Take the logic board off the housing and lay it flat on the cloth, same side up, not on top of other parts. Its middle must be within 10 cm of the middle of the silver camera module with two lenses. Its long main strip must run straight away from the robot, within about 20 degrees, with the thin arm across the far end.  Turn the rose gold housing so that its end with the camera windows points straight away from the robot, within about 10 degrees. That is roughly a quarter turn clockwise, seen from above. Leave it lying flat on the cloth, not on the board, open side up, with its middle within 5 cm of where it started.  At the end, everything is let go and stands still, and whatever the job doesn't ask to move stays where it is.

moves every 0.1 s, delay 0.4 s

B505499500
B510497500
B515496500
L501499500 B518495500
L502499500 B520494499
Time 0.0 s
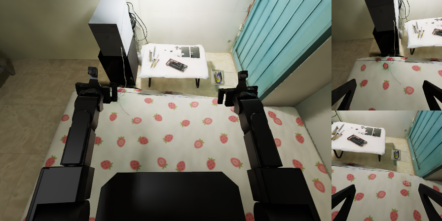C561 R574630352507553584599486500099e581608235 L433626352486550585598517506099e432607234

B520494499
B520494500
B520494499
B520494499
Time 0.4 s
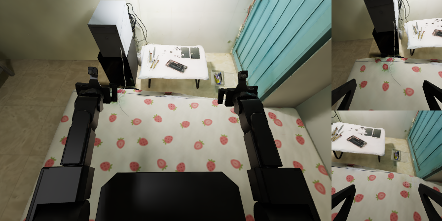C561 R574630352507553584599486500099e581608234 L433626352486550585598517506099e432607234

B520494499
B520494499
B520494499
B520494500
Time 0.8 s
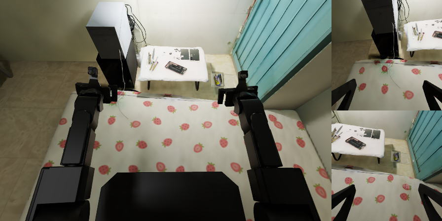C561 R574630352507553584599486500099e581608234 L433626352486550585598517506099e432607234

B520494500
B520494499
B520494499
B520494499
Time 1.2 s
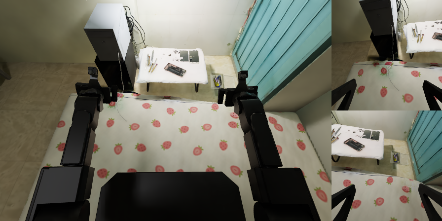C561 R574630352507553584599486500099e581608234 L433626352486550585598517506099e432607234

B520494499
B520494500
B521493500
B521493499
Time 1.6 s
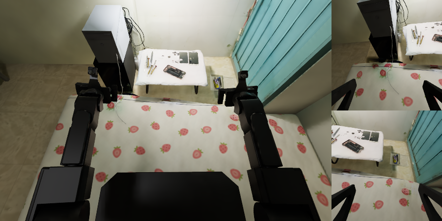C561 R574630352507553584599486500099e581608234 L433626352486550585598517506099e432607234

B521493499
B520494499
B520494499
B520494500
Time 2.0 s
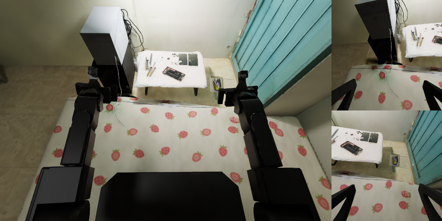C561 R574630352507553584599486500099e581608234 L433626352486550585598517506099e432607234

B520494500
B520494499
B520494499
B520494499
